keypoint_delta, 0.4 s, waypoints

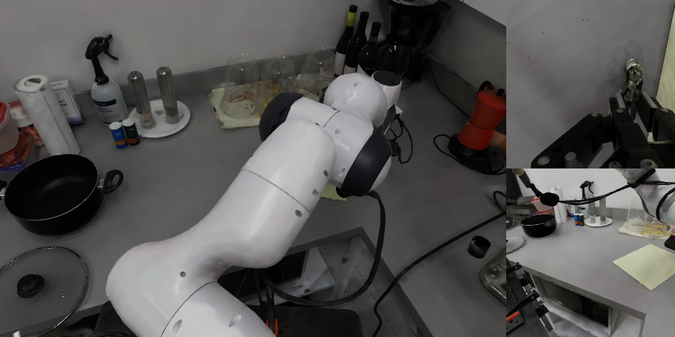R 350 839 851, 5 98 17, -98 1 20, 19. Camera 874, 0 73 69, 100 0 0

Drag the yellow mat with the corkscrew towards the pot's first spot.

R503514511480500505516500499
